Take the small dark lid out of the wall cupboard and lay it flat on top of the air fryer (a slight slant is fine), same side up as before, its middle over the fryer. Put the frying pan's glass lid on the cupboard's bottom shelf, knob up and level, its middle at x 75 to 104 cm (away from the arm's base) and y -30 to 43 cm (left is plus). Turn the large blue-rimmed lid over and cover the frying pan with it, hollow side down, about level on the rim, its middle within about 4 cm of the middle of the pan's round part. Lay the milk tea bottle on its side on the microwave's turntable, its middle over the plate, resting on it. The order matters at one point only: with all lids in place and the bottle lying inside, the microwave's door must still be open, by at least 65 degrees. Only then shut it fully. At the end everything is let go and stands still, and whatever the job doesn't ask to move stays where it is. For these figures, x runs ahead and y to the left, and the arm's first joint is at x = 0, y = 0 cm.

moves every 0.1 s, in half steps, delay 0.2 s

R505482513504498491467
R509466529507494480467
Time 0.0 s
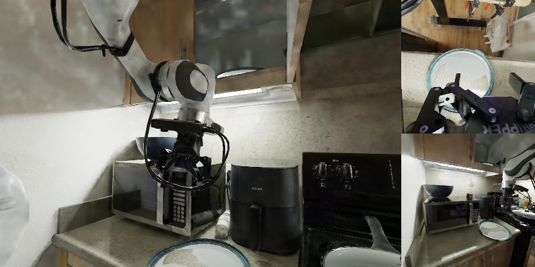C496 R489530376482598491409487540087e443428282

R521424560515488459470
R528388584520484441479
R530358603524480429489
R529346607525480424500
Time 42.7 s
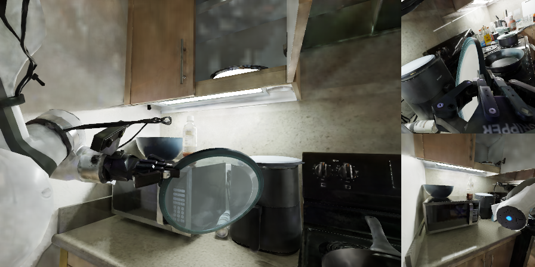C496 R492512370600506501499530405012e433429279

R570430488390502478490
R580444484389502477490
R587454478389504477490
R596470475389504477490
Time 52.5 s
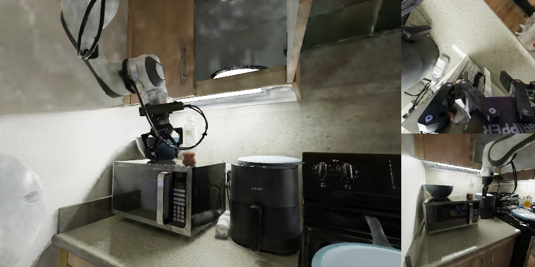C496 R474510417518598508403519484061e443429294

R468518600496596527500
R483512579494572518500
R493508561493552513500
R504504542495532507500
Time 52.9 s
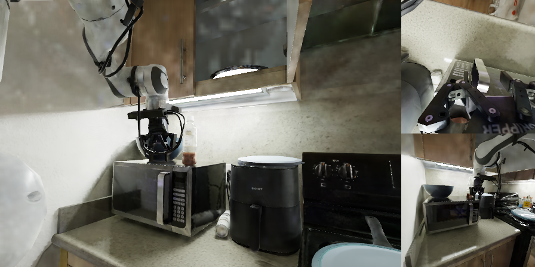C496 R465513429504600502406503534061e446432309

R512502531496520502500
R516502522497512500500
R517502517497510500500
R517504517497508500500
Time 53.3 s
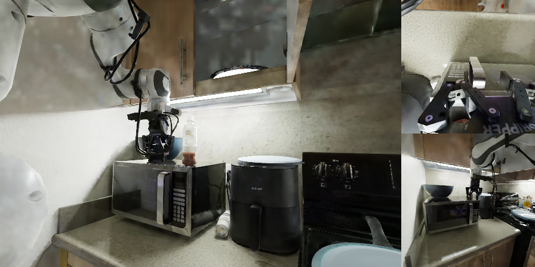C496 R462513434500600501412500547061e447434314

R518504516496508499500
R518504516496506499500
R518504513
R516502509
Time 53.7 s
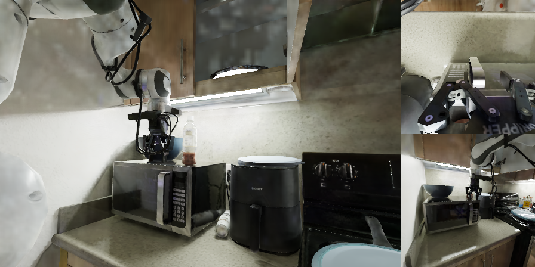C496 R463513434499600500413499550061e448434315

R510500503
R506498499
R502496497
R501496496
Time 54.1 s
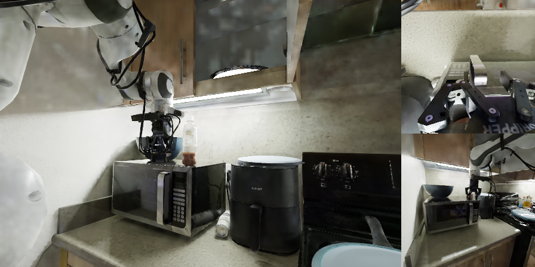C496 R464514436499600499414500551061e449436318

R499498494
R499500494
R496500495
R496500495
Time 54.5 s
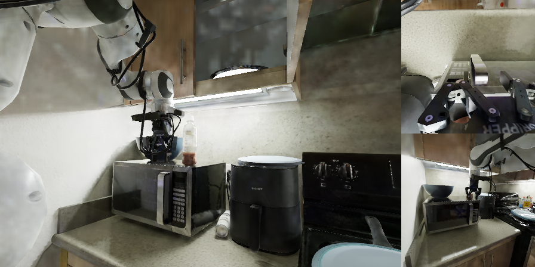C496 R465514436500600499414500551061e449436318

R496500495
R496500495
R496500495
R498500496
R499500494
R501500496
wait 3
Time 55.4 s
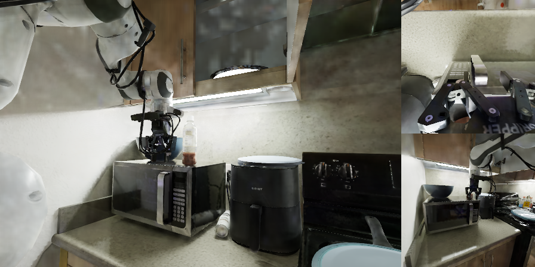C496 R464513436500600499414501551061e449436318

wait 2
R503512507
R503524512
R507550522
R510572534
R511584540
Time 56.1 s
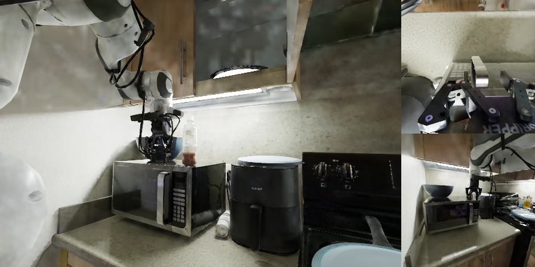C496 R464515435500600498414501551061e449436318

R512588538
R511570533
R509552526
R508528523
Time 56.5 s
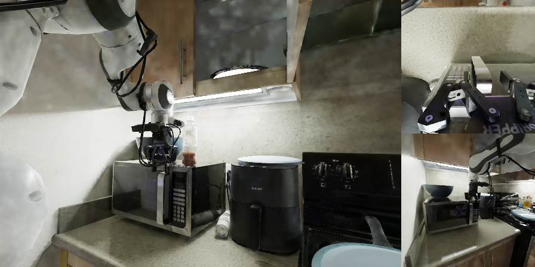C496 R465525438500600498414501551061e450437321

R506514519
R507508517506500499460
R507506517506500499460
R507506515504500501460
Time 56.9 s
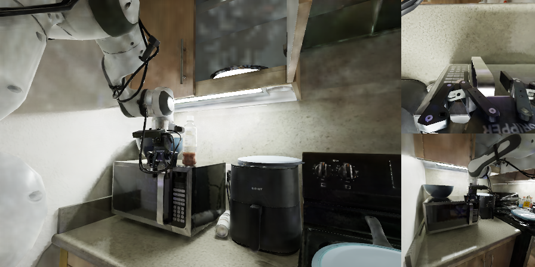C496 R465529439500600498414501551060e450438323

R505506513504502501460
R505506511503500500460
R506506509503500500468
R506506509503500500468
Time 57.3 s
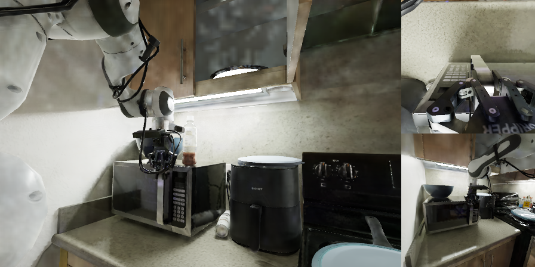C496 R465529439500600499414501551032e450438323

R506506509503500500468
R506506509
R506506509
R506506509
R506506509
R493506495502506501490
R481506482502512501490
R452506453499524502490
R424506424498536503490
R398506405497546505490
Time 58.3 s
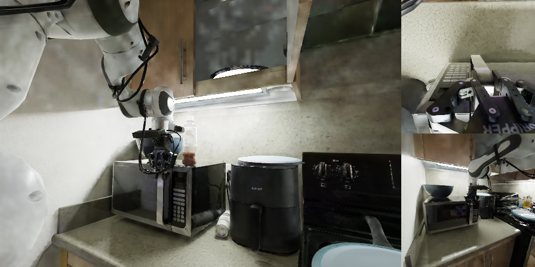C496 R465529439500600499415501552032e450438322

R380506397494550508490
R366506399495550511490
R359506404495550511490
R354506415495550514490
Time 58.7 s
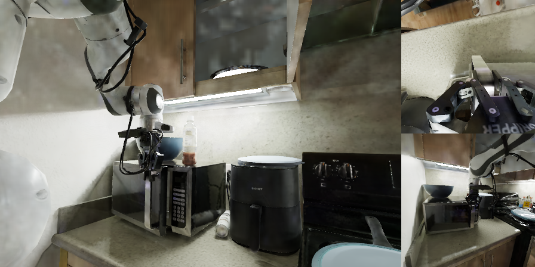C496 R454529428500600497426502567032e446434314

R351506423495548514490
R348504433497548515490
R345504441497548515490
R342504453498546516490
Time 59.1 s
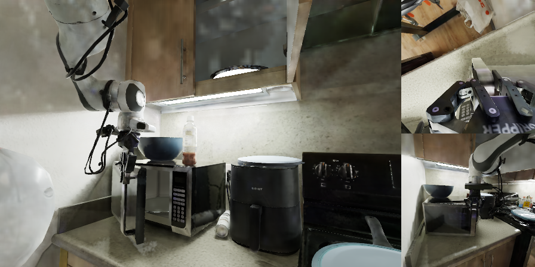C496 R436529416495600494445502583032e442431304

R341504460498546516490
R341504472498546516490
R342504480500546517490
R344504492500544517490
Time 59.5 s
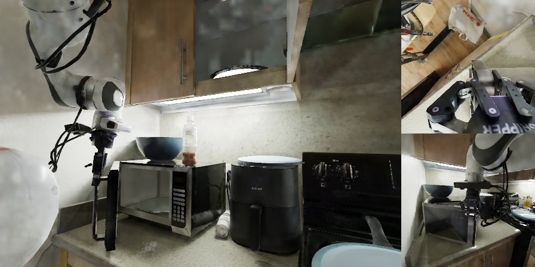C496 R415529408489599494466502594032e439429298

R349504498500542517490
R361504506501540516490
R369504512500538514490
R381504516499534512490
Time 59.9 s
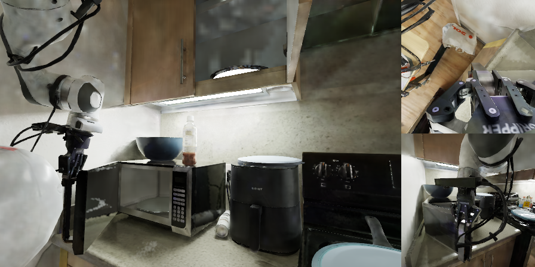C496 R394530406482598498488500599032e436429297

R390504517497530510490
R401504518496526509490
R412504520495524507490
R420504519495520507490
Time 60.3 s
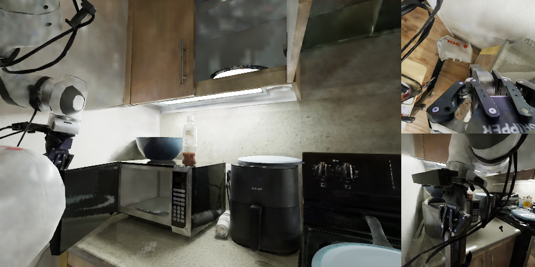C496 R379530408479598503505498600032e435430299

R424504520495520504490
R437504516495516504490
R448504514495512504490
R463504508496506502490
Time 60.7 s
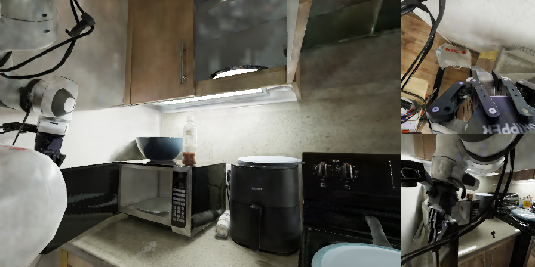C496 R369530411477597506516498599032e433431303

R474504506496504502490
R480504503
R482504502
R483504503496500502526
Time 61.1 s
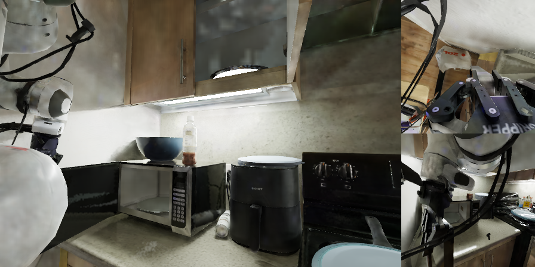C496 R366530412477597507520498598032e433431305

R483504503496500502526
R484504501494500501526
R489500502496500502519
R494496501497500500511
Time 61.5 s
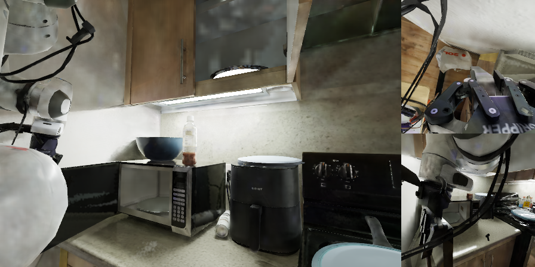C496 R365530412477597506521499598042e433432306

R500492497
R503492495
R506494492
R506496492
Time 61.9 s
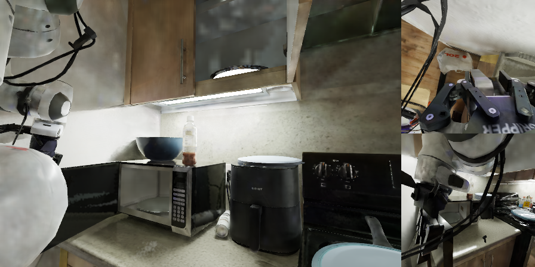C496 R363531413476597505521500598057e432432308

R505496493
R506496495
R505496496
R505496496
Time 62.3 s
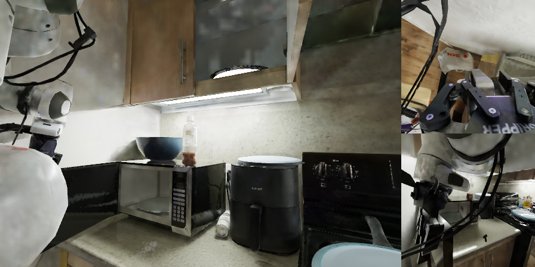C496 R363530413476597504521501598057e432432308

R504498498
R504500498
R504502498
R504504498
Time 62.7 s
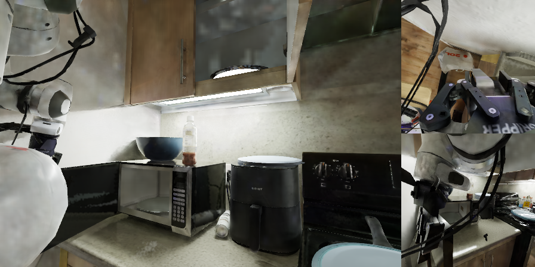C496 R363530412476597504520501598057e433432308

R504504498
R504504498
R503502500
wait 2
R500478500
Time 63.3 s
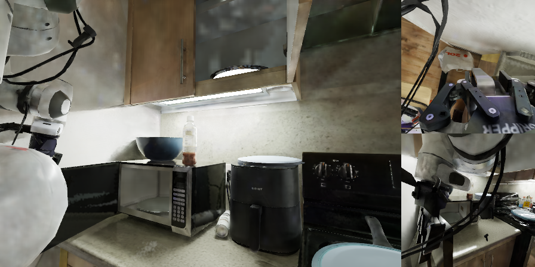C496 R364530412476597504521501598057e433432307

R500454500
R502408501501498498500
R503366502501496498500
R538370520499478487530
R573392535500458476530
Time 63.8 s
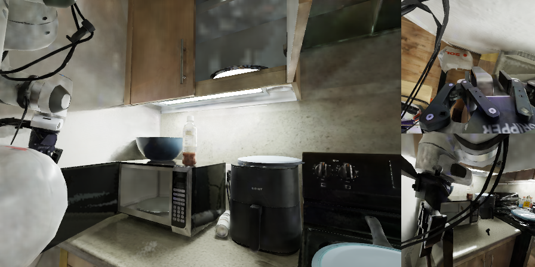C496 R364524412477597505520500598057e433431305

R606424551500442466527
R620446566500432463519
R626458571501430461510
R627464574504430461500
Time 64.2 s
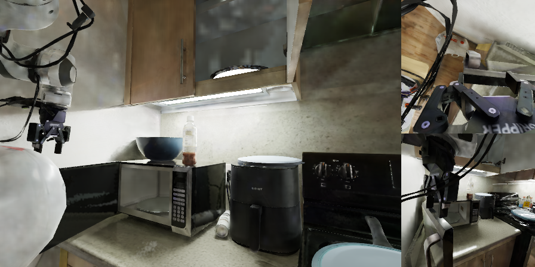C496 R376507414491600504502496600082e434431302

R634466571507434459500
R640464568513436458500
R647462563516436457500
R652458559520436458500
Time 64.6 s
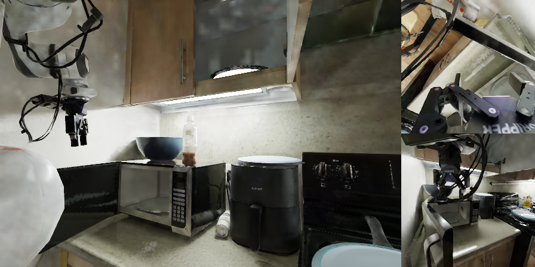C496 R398500423512599509471495595087e435431304

R654460556525438459500
R656464550527440455500
R654470546529450452500
R648476544530458448500
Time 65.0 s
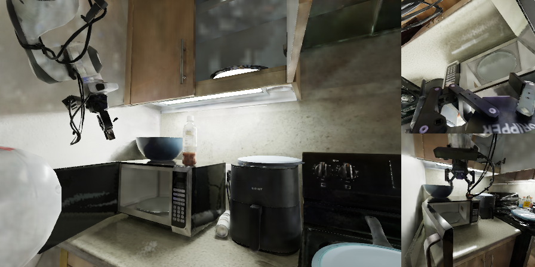C496 R423493432530592525445496583087e437430300

R639484546534474446500
R633490548537484445500
R624498550541498446500
R616502554544506448500
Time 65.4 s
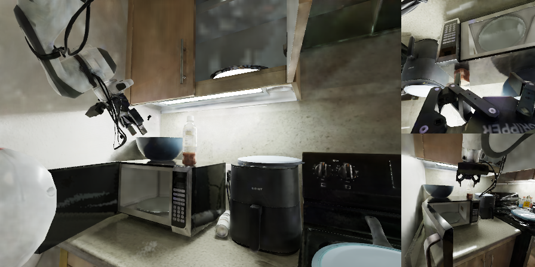C496 R448487440550574545433501574087e438429293

R598506553543510454500
R578510556540508462500
R550516550527506475500
R533516540517504483500
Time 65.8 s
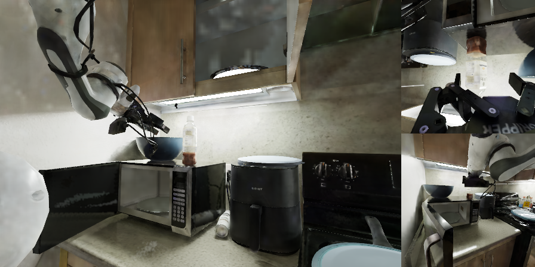C496 R469485445571544555438503578087e438429294

R510514531509502491500
R494510525
R488510523
R485510524
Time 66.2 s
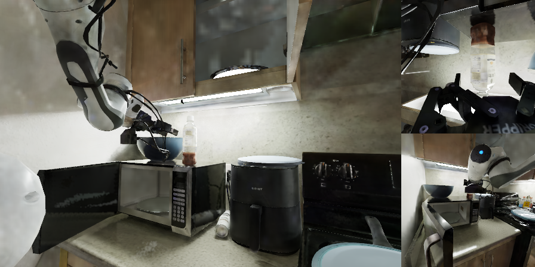C496 R476485448577531556441500581087e440430299

R488512523
R488514523
R490514520
R494512515
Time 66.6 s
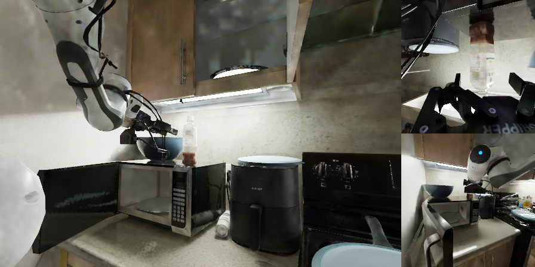C496 R476485448577530557441499581087e440430299

R497506510
R499500504
hold
R500496497
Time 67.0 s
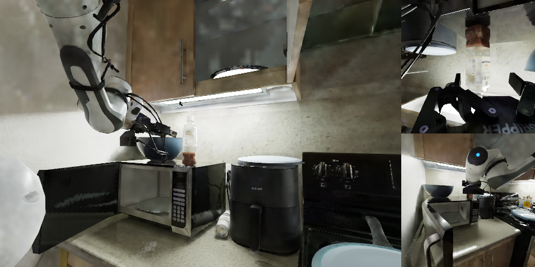C496 R475487451576531557440500580087e440430302

R501498496
R501498496
R501498496
R501498496
R501498496
R501498496
R501498496
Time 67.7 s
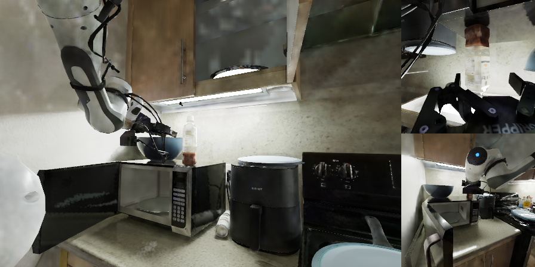C496 R475487451576531557440500580087e440430302

R501498496
R501498496
R500500497
R500500497
R500502497
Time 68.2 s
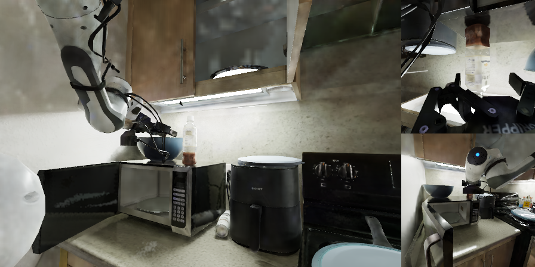C496 R475486451576531557440500580087e440430302

R500502497
R511508505506498492500
R522514513512498484500
R544526531525500469500
R562542551536500460500
R565548564532500469500
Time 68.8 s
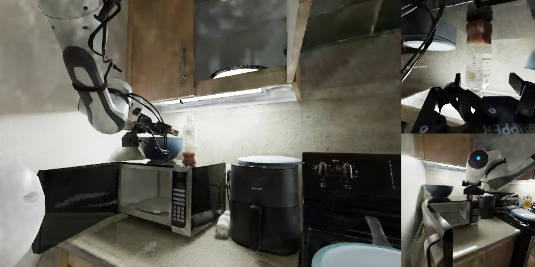C496 R477485451577524558439503579087e441430303

R563550570524498480500
R559536569515498493500
R559516569510498500500
R547508561508498503500
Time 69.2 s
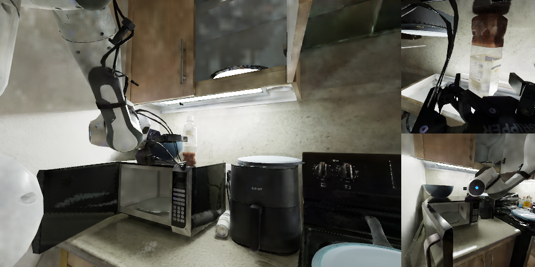C496 R487491457580502560440504580087e444433312

R536508553507498505500
R519512543504496505500
R507516535504496505500
R502516528504496505460
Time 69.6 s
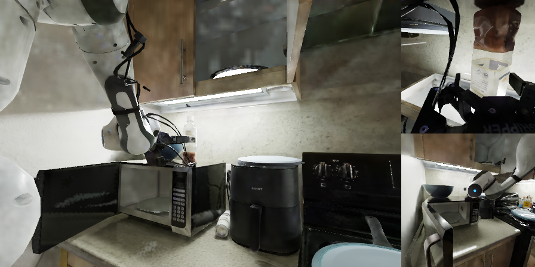C496 R494490462581499559441503581087e447435318

R501516526504496505460
R500516524502496504460
R501516523502496504460
R500516520501496506460
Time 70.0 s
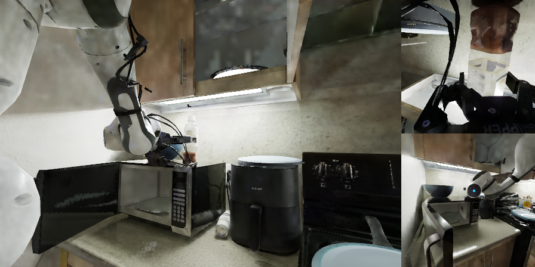C496 R494490463581499559441502581071e448436319

R500518517501496506460
R497518510499496504460
R495516507
R496516502
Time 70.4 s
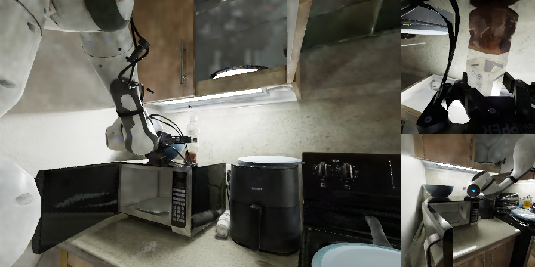C496 R495490465580499560440501580065e448437320

R494516501
R496516499
R496516499
R496516499
R496516499
R496516499
R496516499
R496516499
R496516499
R496516499
R490506493
R485496490
R464482474492496497490
R443470457486490492490
R401472432470480481490
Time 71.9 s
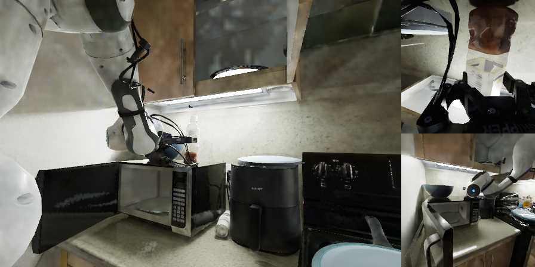C496 R495490466580499561439501580065e448436320

R373476406454472467490
R353478385445464456490
R347480373443462449490
R352488370442460447490
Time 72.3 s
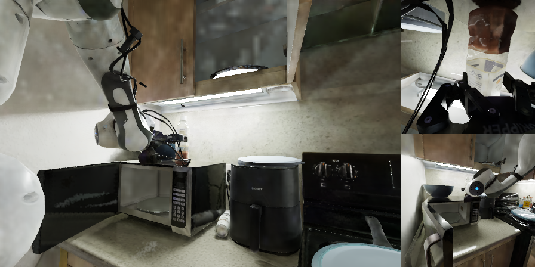C496 R481490463572503569431515571065e445434313

R360496373444460445490
R378518393445462443490
R394536414447464443490
R415574447450466442490
